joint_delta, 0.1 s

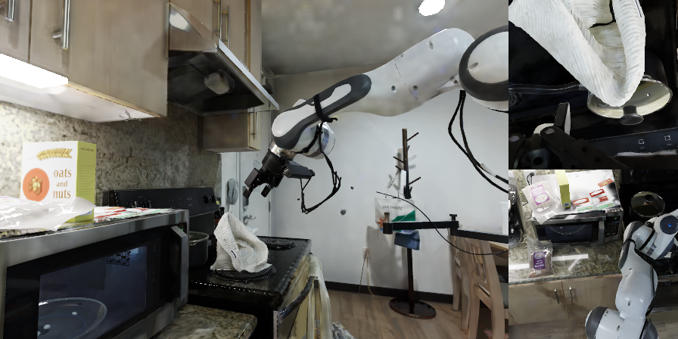R joints -15 15 -6 -95 14 148 -17, 735 -269 322, 60 -13 -79, 21 98 0, 88. Camera 321 517 367, 47 -88 5, -88 -47 0

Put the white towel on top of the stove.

done
